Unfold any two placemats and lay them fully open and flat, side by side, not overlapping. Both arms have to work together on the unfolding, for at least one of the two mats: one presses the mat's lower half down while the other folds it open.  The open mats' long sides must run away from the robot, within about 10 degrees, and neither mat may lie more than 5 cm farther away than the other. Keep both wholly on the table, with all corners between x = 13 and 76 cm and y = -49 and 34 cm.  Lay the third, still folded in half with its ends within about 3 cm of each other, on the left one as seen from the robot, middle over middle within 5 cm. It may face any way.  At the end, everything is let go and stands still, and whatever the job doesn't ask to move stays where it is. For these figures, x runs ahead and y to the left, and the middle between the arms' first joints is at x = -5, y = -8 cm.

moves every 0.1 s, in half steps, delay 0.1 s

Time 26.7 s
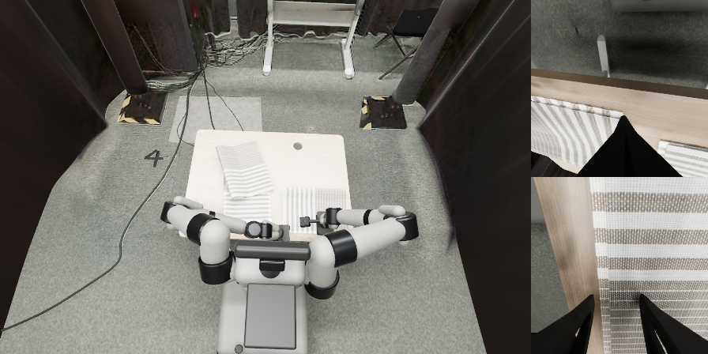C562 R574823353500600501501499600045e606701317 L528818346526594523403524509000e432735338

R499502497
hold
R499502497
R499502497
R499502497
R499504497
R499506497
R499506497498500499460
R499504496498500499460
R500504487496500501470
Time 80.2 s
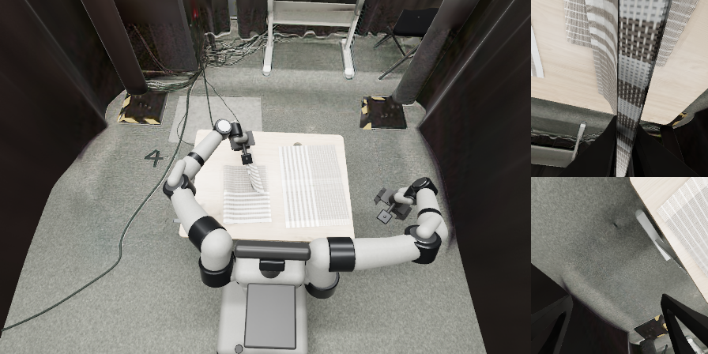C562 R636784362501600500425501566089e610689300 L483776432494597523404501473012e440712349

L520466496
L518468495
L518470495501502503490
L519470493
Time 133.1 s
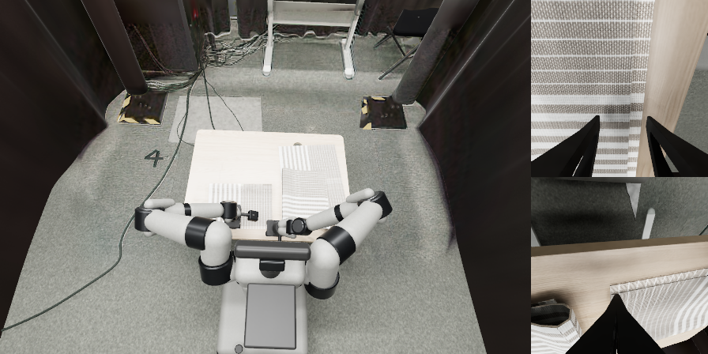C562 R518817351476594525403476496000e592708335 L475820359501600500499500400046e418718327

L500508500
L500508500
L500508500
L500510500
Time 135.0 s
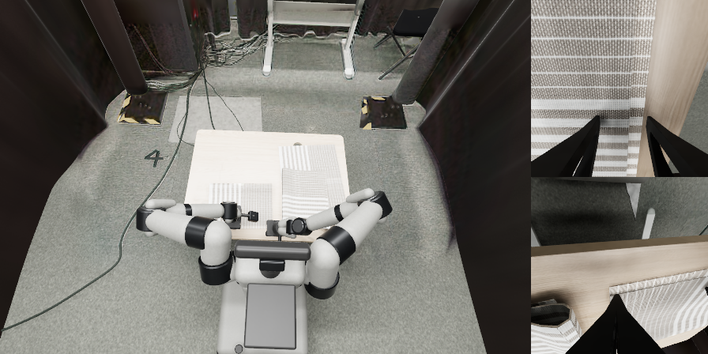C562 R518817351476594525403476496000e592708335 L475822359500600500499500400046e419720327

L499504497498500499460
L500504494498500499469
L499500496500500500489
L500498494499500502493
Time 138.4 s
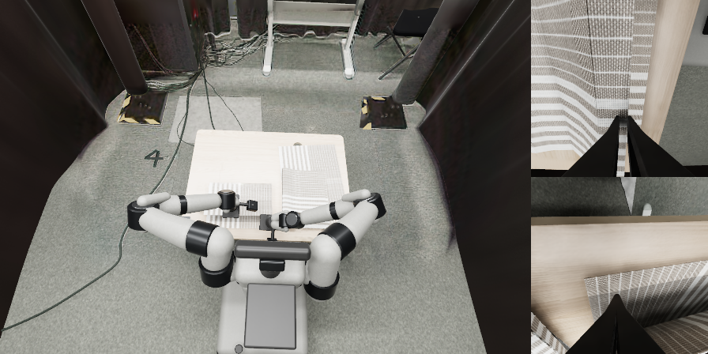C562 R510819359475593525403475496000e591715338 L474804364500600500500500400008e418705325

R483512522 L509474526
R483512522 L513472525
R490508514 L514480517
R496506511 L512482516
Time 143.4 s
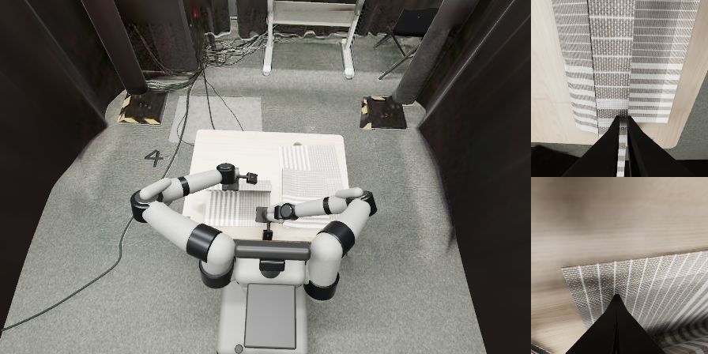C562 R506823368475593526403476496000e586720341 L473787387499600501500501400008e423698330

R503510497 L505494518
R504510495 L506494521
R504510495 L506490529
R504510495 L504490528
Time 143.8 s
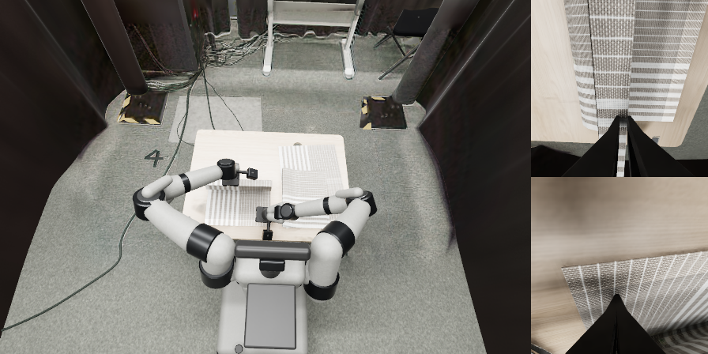C562 R506823369475593526403476496000e586720341 L473786392500600501500501400008e424698331

R503510497 L504490526
R504510495 L504490526
R504510495 L504490526
R504510495 L503494518
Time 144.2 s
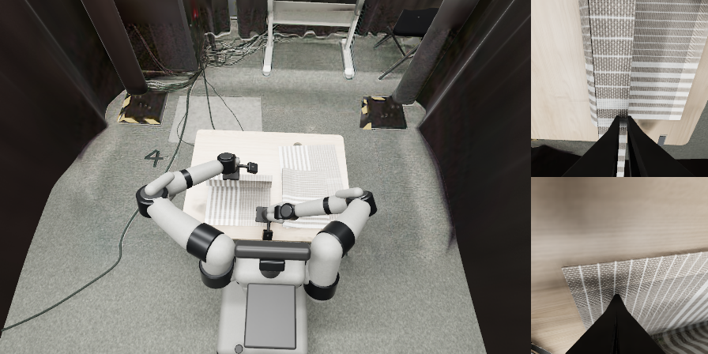C562 R506823369475593526403476496000e586720341 L474784398500600501500501400008e426699334

R504510495 L503498518
R504510495 L503500524
R504510495 L501498530
R504510495 L500500527
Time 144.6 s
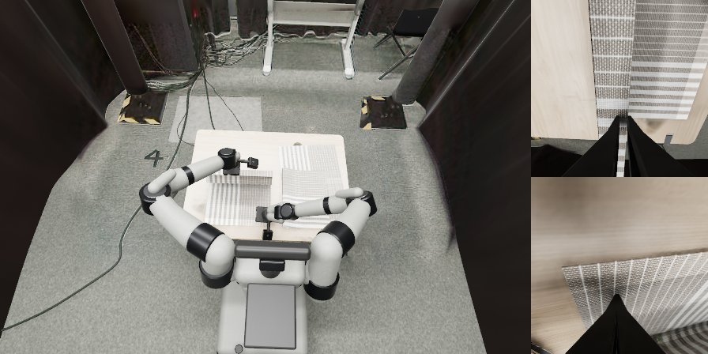C562 R506823369475593526403476496000e586720341 L474782403500600502499502400008e428699336

R504510495 L501502525
R504510495 L501504525
R504510495 L499504525
R504510495 L500504515
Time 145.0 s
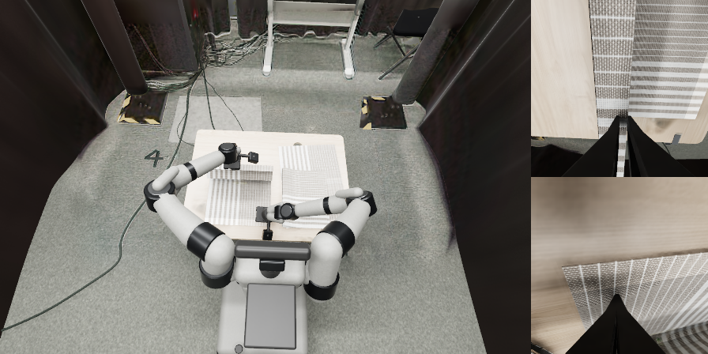C562 R506823369475593526403476496000e586720341 L474782409500600502499502400008e430700339

R502510494 L497508516
R504510493 L498512520
R502510492 L501512525
R504510493 L497512524
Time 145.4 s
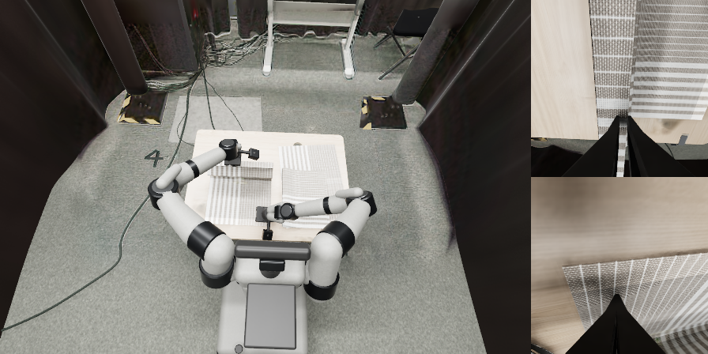C562 R506823369475593526403476496000e586720341 L475782414500600502498502400008e432702341

R504510493 L497512524
R502510492 L494514525e510524516
R502510492 L496514526e512526516
R504510493 L494514513
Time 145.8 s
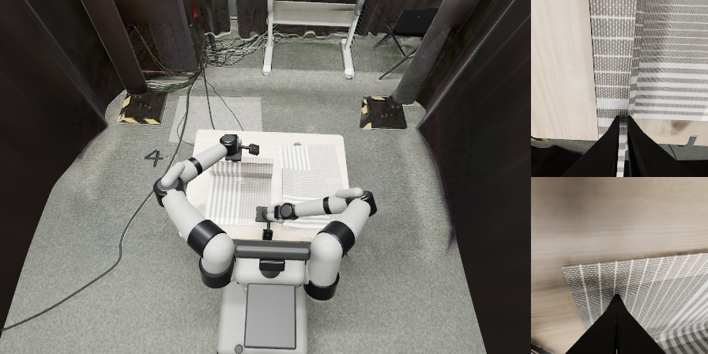C562 R506823369475593526403476496000e586720341 L475783420500600502498502400008e435705344

R504510493 L495518509
R502510492 L495520517499498502493
R502510492 L497522522502498501493
R502510492 L495524522
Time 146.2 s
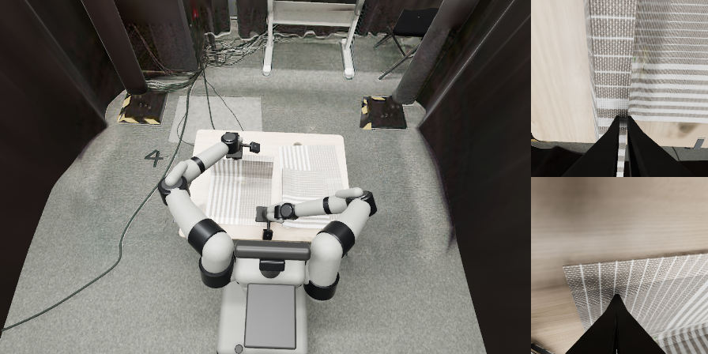C562 R506823369475593527403476496000e586720341 L476785424500600503497503400008e437707346

R502510492 L493524523502496501493
R502510492 L495522524504496501493
R502510492 L492522520504496501493
R502510492 L494524521504498499493
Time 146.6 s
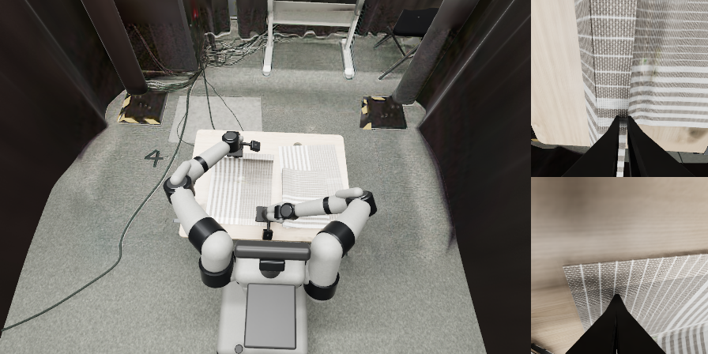C562 R506823369475593527403476496000e586720341 L476788428500600504498504400008e440711348

R502510492 L494526521506498500493
R502510492 L492528519506496500493
R502510492 L492528519506496502493
R502510492 L492528520506496502493
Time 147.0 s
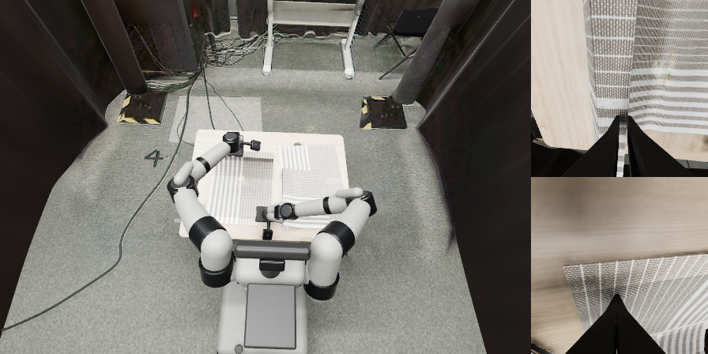C562 R506823369475593527403476496000e586720341 L476792433501600509497509400008e442714350

R502510492 L492528520506496502493
R502510492 L491528516506496500493
R502510492 L491528516506496500493
R502510492 L488528517504496501493
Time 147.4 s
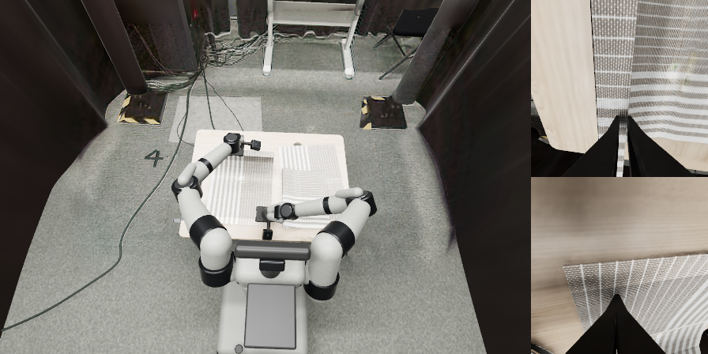C562 R506823369475593527403476496000e586720341 L476796437501599513497513401008e445718351

R502510492 L492528519506496502493
R502510492 L492528519506496502493
R502510492 L488530517506498502493
R502510492 L490530518506498502493
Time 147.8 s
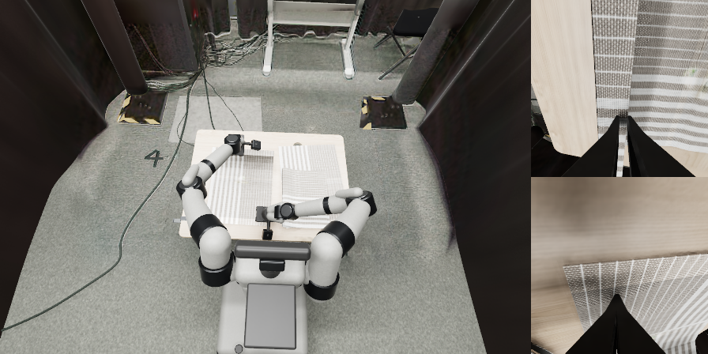C562 R506823369475593527403476496000e586720341 L476800441501598517498517402008e448721352

R503510490 L489528515506496502493
R503510490 L489520507502496501529
R503510490 L487510500499496502529
R503508490 L485506500499496502522
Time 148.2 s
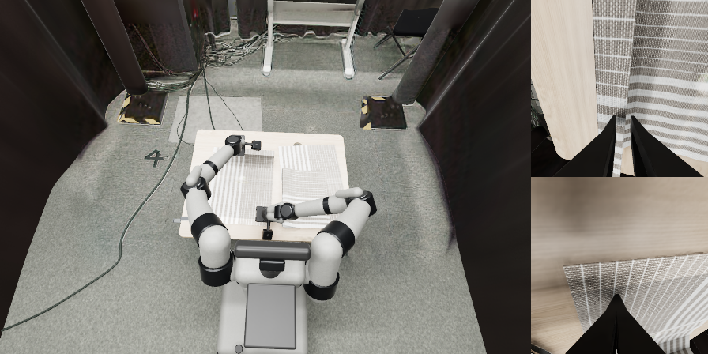C562 R506823369475593527403476496000e586720341 L477804444502598520498520402023e450724353

R502508492 L479506500
R502508492 L477506499
R503508490 L478506497
R502508492 L482506499
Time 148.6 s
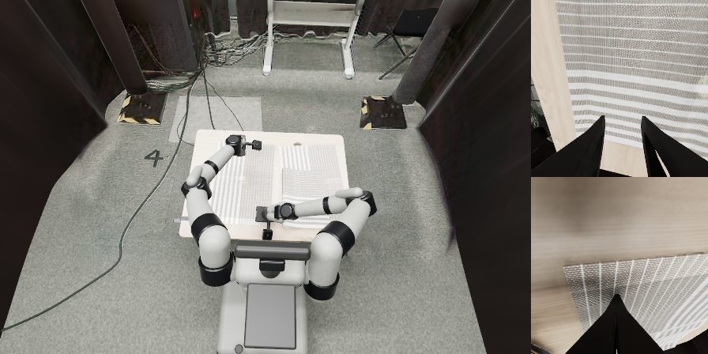C562 R506823369475593527403476496000e586720341 L478804444502598520498520402036e450724353

R502508492 L485496493
R503510490 L489490488
R502508492 L493484487
R502508492 L500478494
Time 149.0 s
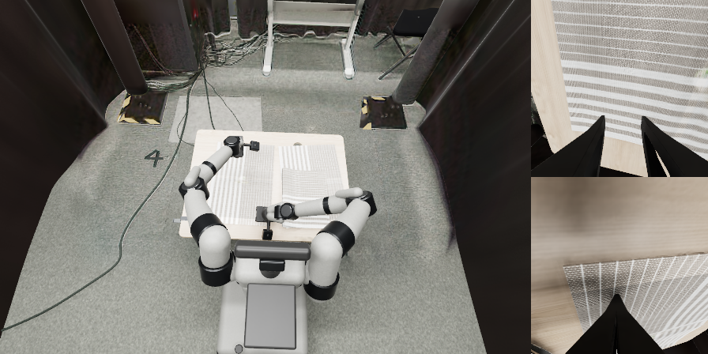C562 R506823369475593527403476496000e586720341 L475804442501598519500519402036e448723353

R503510490 L497478495
R502508492 L495482494
R502508492 L496486492
R502508492 L498486493e485498493
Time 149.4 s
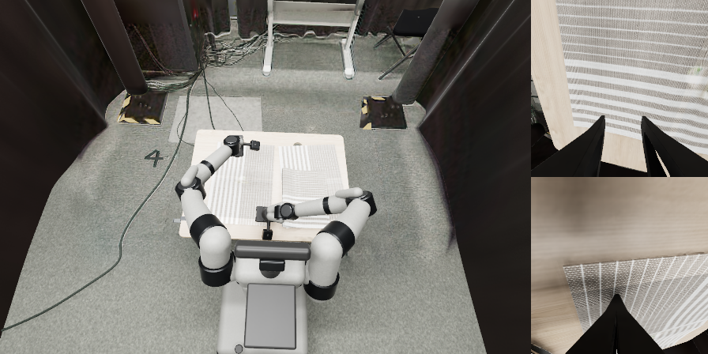C562 R506823369475593527403476496000e586720341 L475801441501598520500520402036e446721352

R502508492 L497486495e485498493
R502510492 L497488495
R502510492 L495492494
R502508492 L498492493
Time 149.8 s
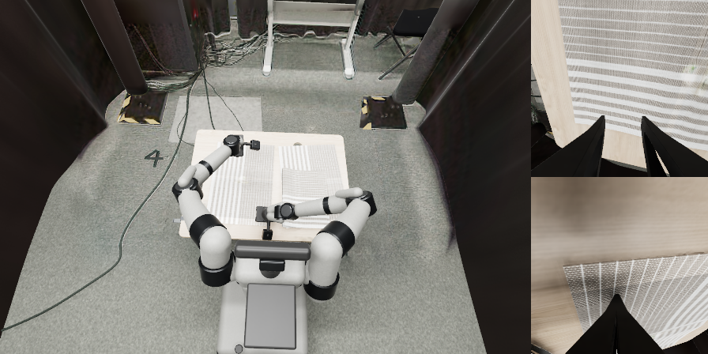C562 R506823369475593527403476496000e586720341 L475798440501598520500520402036e444721351

R504508493 L498490493
R503508490 L498490493
R503508490 L497488495
R502510492 L498488493
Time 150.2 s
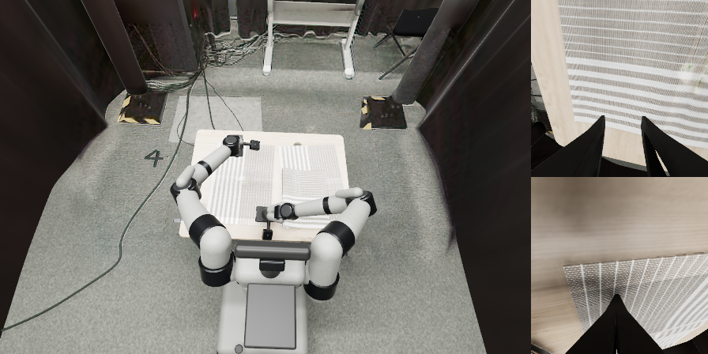C562 R506823369475593527403476496000e586720341 L475797439501598520500520402036e443720350

R502508492 L498490493
R503508490 L498490493
R502508492 L498492493
R502508492 L499494496
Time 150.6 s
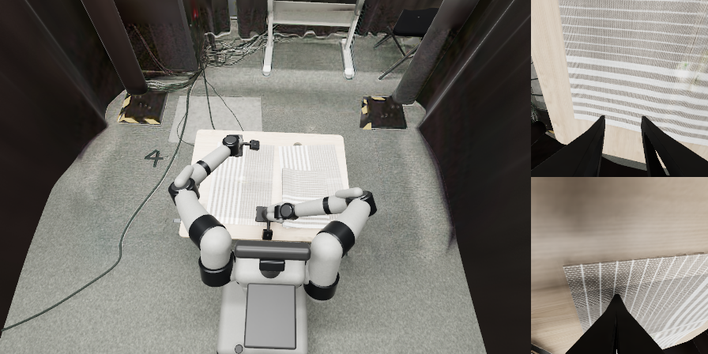C562 R506823369475593527403476496000e586720341 L475795438501598520500520402036e442719350

R502508492 L499496497
R502508492
R503510490
R502508492
R502508492
R503510490
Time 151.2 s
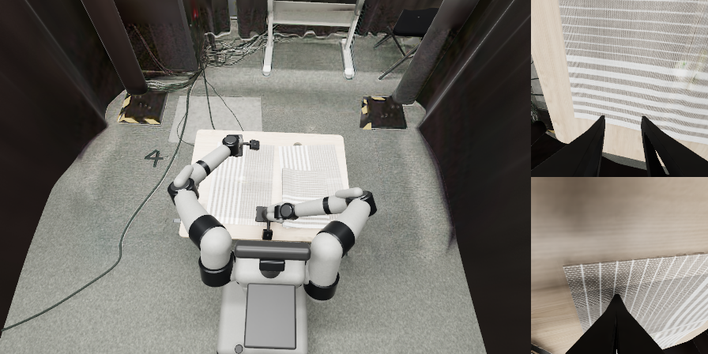C562 R506823369475593527403476496000e586720341 L475795438501598520500520402036e441718350

R502508492
R502508492
R502508492
R503510490
R502508492
R502508492
R505496491 L505502497500504500505
R507486492 L511502493499508502505
R508476494 L516502490499510502500
R506468500 L517500493500512500500
R508466507 L514500494500512500500
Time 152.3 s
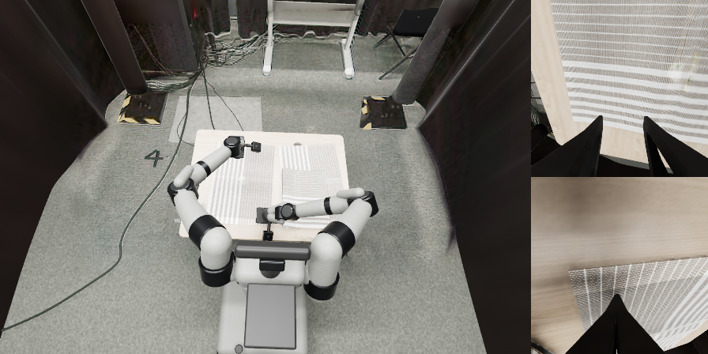C562 R507821367475594524403475496000e587718340 L477795436501598519495519402040e441718349

R508466507 L513502493499510502500
R508466507 L515502492499510502500
R506468508 L517500493500512500500
R508468507 L517500493500512500505
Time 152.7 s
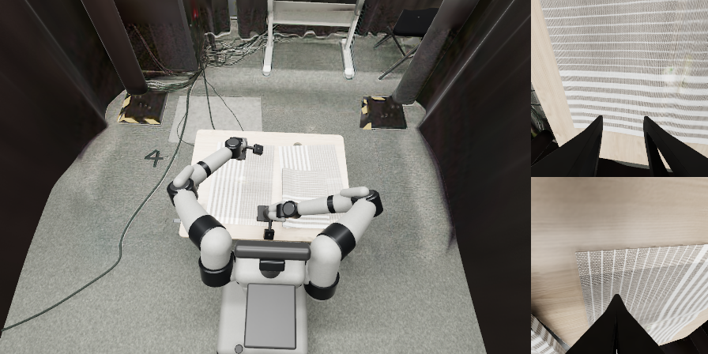C562 R508815367475594524403475496000e589714339 L480796434502598518489518402040e441718349

R509466505 L511502493501510503505
R508466507 L513502493501510503500
R508466507 L514502494500512500500
R508464507 L514500494500512500500
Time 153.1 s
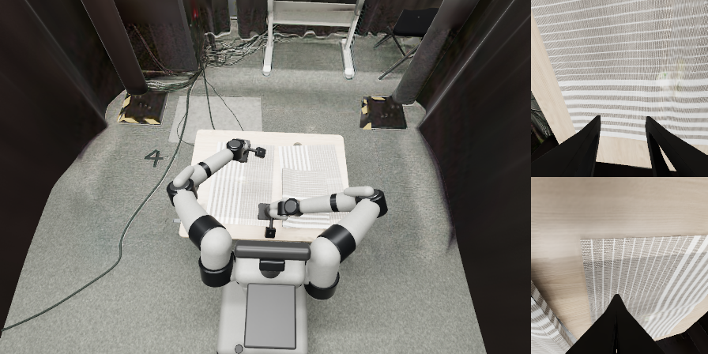C562 R509810367475594524403475496000e591709337 L483796432502598518482518403044e441717349

R508464507 L514500494499510502500
R510466507 L515502492499510502500
R509470505 L514500494500510500500
R515474505501504498500 L519500491500512500505
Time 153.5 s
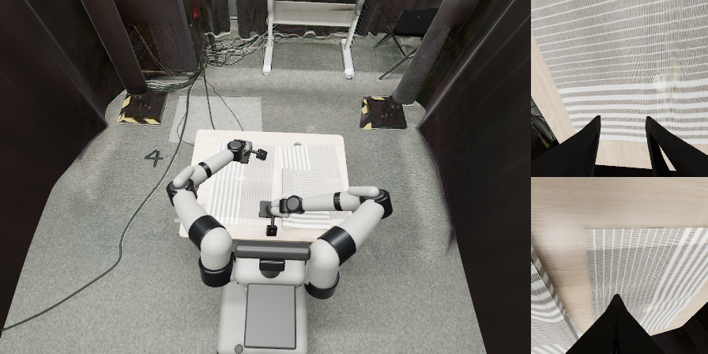C562 R510804367475594524403475496000e593705335 L485797430503599517476517404044e440717349

R521474506498506499500 L519502491501514503505
R527476506498508499500 L520502489499514502500
R527476508500510500500 L522502490499514502500
R526476504500510500500 L522500490499514502500
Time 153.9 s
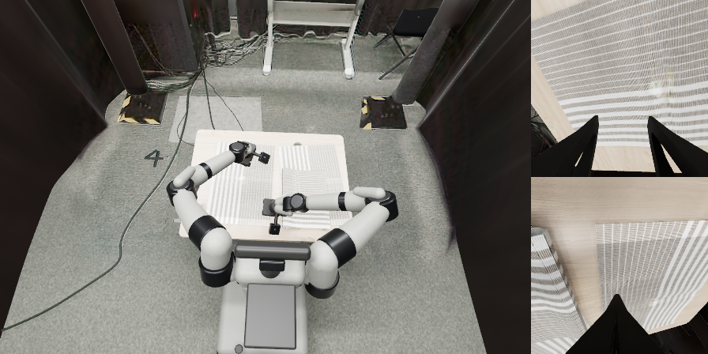C562 R514800367477594524403476501000e595701332 L488797428503599516468516406049e441717349

R525476506501510498500 L524502489500514500500
R519482506501506498500 L519500493500510500500
R519490506498506499500 L518500495500510500505
R526494504498510499500 L521500494500512500505
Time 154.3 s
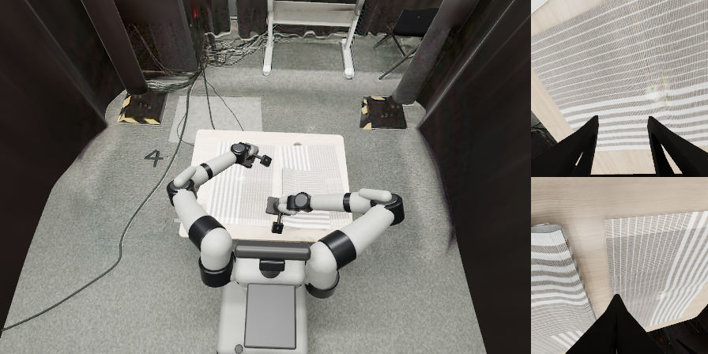C562 R519797367478595524403476507000e597698328 L490798426503599515462515409050e441717349

R532492506498512499500 L524502491500514500500
R530490505498512499500 L524502491499514502500
R530492503498512499500 L524502491499514502500
R530492503500512500500 L526500491500514500500
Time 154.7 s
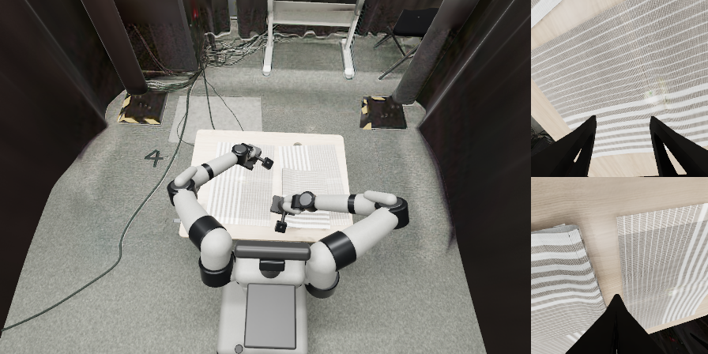C562 R524797367480595523404477514000e600697325 L493798424504599514455514412053e441716349

R531494501498510499500 L524500491500512500500
R532494504498512499500 L522502490500512500505
R532494506498512499500 L524502491500514500505
R532494504498512499500 L524502491499514502500
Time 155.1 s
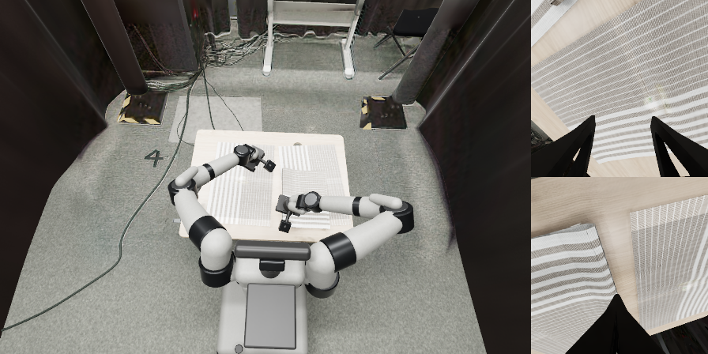C562 R530796367483596522405478522000e602695321 L496799422504599513449513415056e442716349

R532494504498512499500 L524500491499514502500
R532494504498510499500 L526500491500514500500
R530494503498510499500 L524500491500512500500e502510501
R530494503500512500500 L524502489500512500500
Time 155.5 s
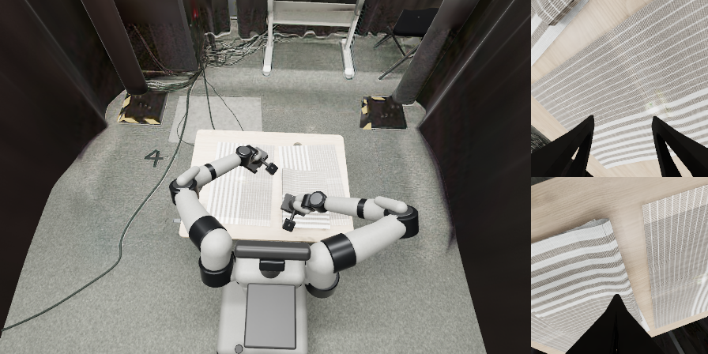C562 R536796368485596521407479530000e603694318 L499799420504599512442512419057e442716349

R520496502500508500500 L519504491501510498500
R522496503500508500500 L515504492500508500506
R525494506498510499500 L519504491500510500506
R534494506498512499500 L524504491500514500500
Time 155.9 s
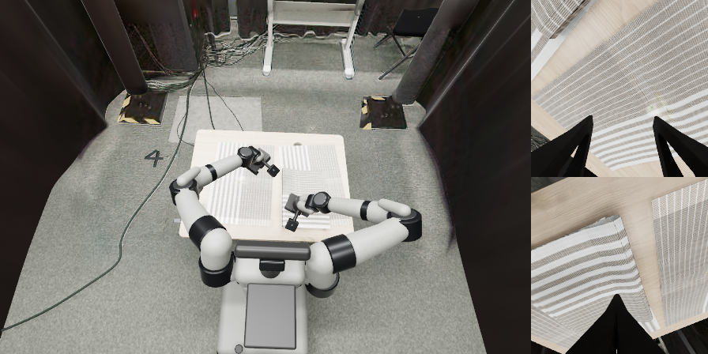C562 R541796367486597521409479535000e605693315 L502799419504599512438512422061e443717349

R532492506500510500500 L525504487498514499500
R536494505498510499500 L523504488497512501500
R534494506498512499500 L520504489499512502500
R534494506498512499500 L524504489500514500500
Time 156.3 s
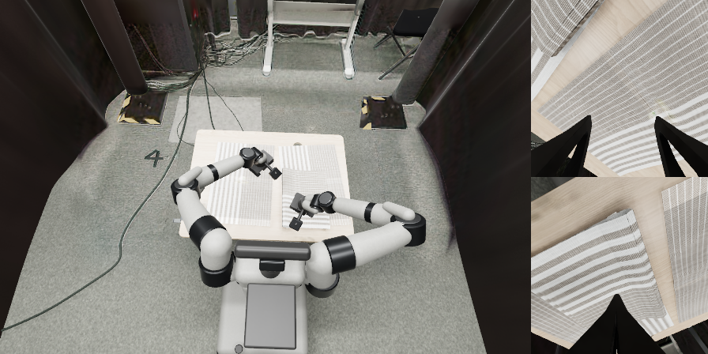C562 R546796367487597519412480542000e606692312 L505800417504599510432511427063e443717350

R524494505501508498500 L517502493500510500500
R525494508501508498500 L517502493500508500505
R527494506500510500500 L519504491500510500505
R536494507498512499500 L523504488499514502500
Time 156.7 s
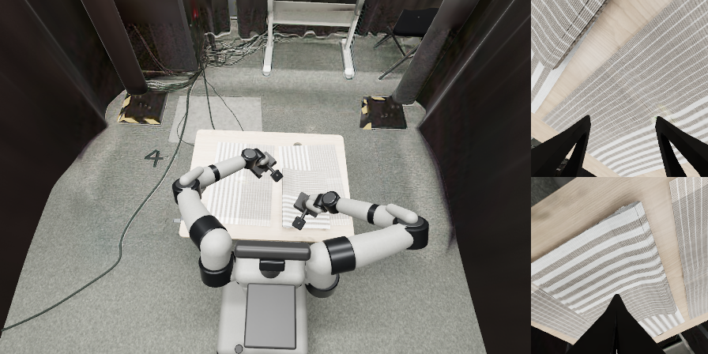C562 R550796367488598518414481548000e607691309 L507800415505599510428510431066e444718350

R538494505499512497500 L523502488499514502500
R533492508499512497500 L522502490500514500500
R533492508498512499500 L521500492500512500500
R537494507498512499500 L522502490500512500500
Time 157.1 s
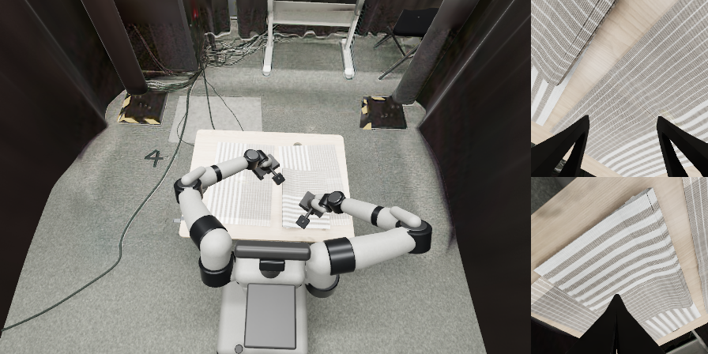C562 R556795367490598517418482555000e607690306 L511801413505600509423509437067e445718351

R525494506501508498500 L517502493500510500500
R524494505501508498500 L514502494499510502505
R528494504498508499500 L519502493499510502505
R536494505499512497500 L522502490500512500500
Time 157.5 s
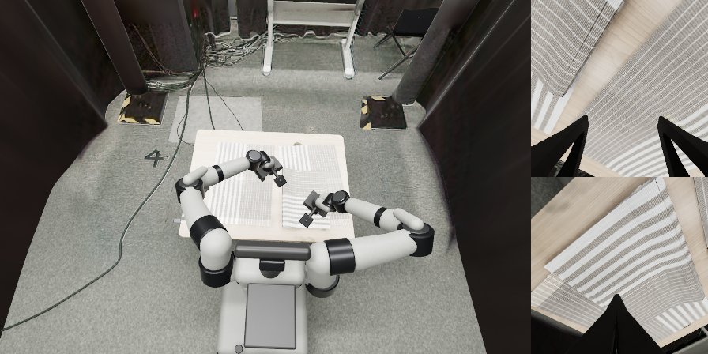C562 R561795367491598516422483560000e608690304 L514801411505600508419508442070e447718351

R537492507499512497500 L520502489500512500500
R534492504498512499500 L519502491499512502500
R537492507499512497500 L522502490499514502500
R536494505499512497500 L522502490500514500500
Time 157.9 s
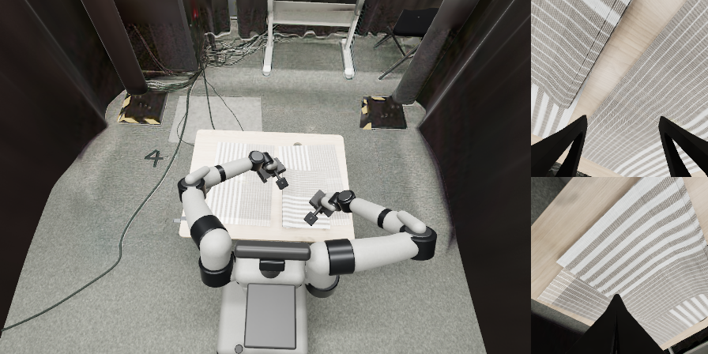C562 R567795367492599515427485566000e608689302 L517802409505600507415507448071e448719352

R524494505501506498500 L514502496500508500500
R525494506499508497500 L514502496500508500505
R528494504498510499500 L517502493499510502505
R536492505498512499500 L520504489499512502500
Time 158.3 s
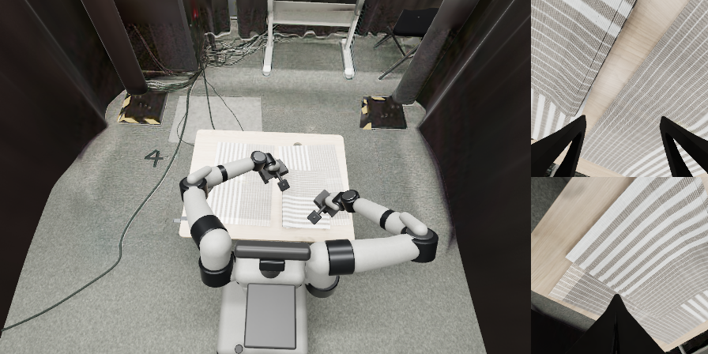C562 R572795368494599514430486571000e609689301 L519802407505600506412507453075e449719352

R535494502498510499500 L520504489500512500500
R535494502498510499500 L519504491500512500500
R535496502496512499500 L519504491499512502500
R535496502497512497500 L520504489497514501500
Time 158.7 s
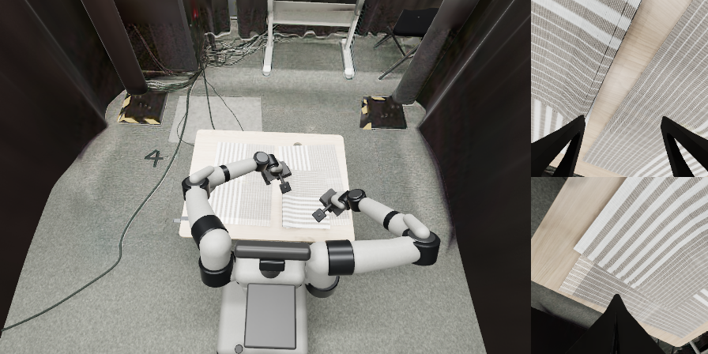C562 R578794368495599512436487576000e609688299 L522802405504600505409506459076e451719353

R522496503499508497500 L515502492498510499500e506512502
R525496501498508499500 L514502494500508500505e504512501
R530494503498510499500 L518504491500508500505
R539494504499512497500 L521504488498512499500
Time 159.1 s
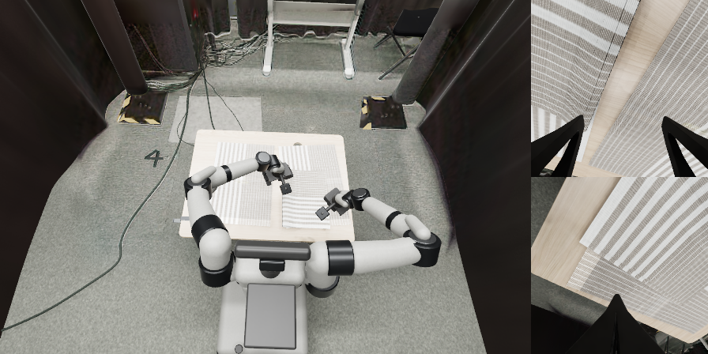C562 R583794369496599511440489579000e609688298 L524803404503600504407504465079e453720353

R534496500496512499500 L525504487498514499500
R534498500496512499500 L523504488500512500500
R535498500496512499500 L520504489500510500500
R534498498496510499500 L520504489497512501500
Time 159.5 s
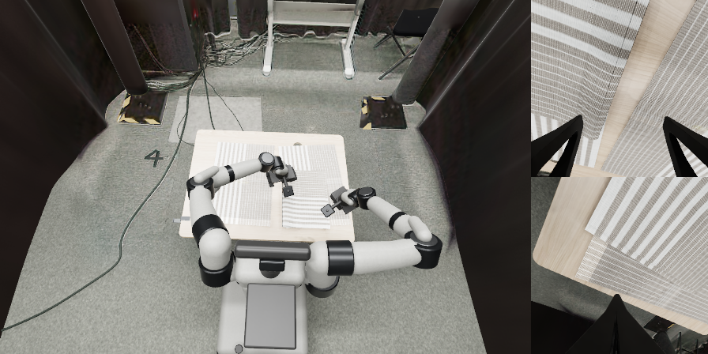C562 R589793369498600510447491584000e609688297 L528803402503600504404504472080e455721354

R523498501498506499500 L515506492497510501500
R521498500498508499500 L515504492500508500506
R526498498497510501500 L516504490500510500506
R536498499496512499500 L521506488498512499500
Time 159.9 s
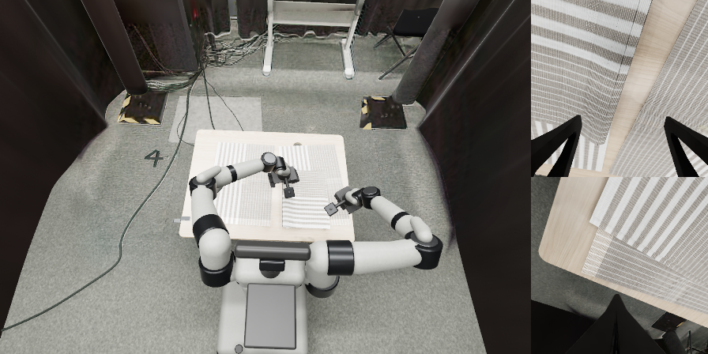C562 R593793369498600508451492587000e609688296 L530803400502600503403503478084e457721354

R538498499496512499500 L523506486498512499500
R532498499496512499500 L521506488497512501500
R532498499496510499500 L519506487499512502500
R532498499496510499500 L519506487500512500500
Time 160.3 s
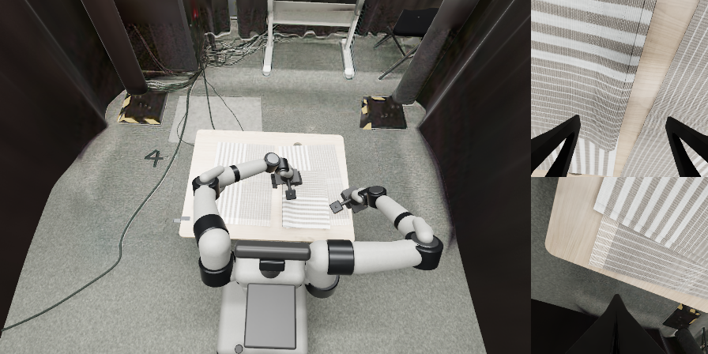C562 R600793369499600506458494591000e610688296 L533803398502600502401502485085e459722355

R523498499498508499500 L516506490498510499500
R520498498498508499500 L515504492498508499505
R521498498498508499500 L515504492500506500505
R525496499498508499500 L515502492500508500500
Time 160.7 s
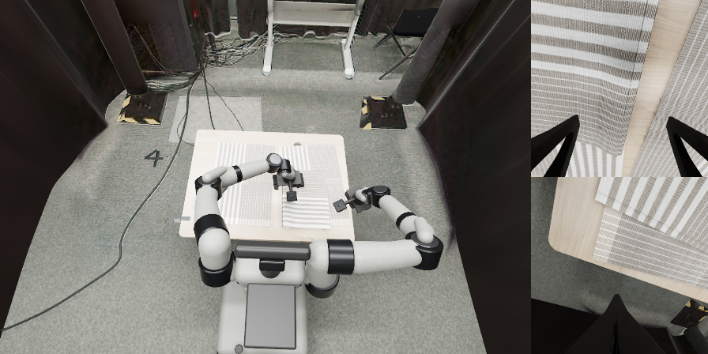C562 R604793369499600505463496593000e610688296 L535804397502600501400502490088e461722355

R523498499498508499500 L513504491498508499500
R519498500498506499500 L513506491498508499500
R517498499498504499500 L513504493500506500500
R515498498498504499500 L513502493
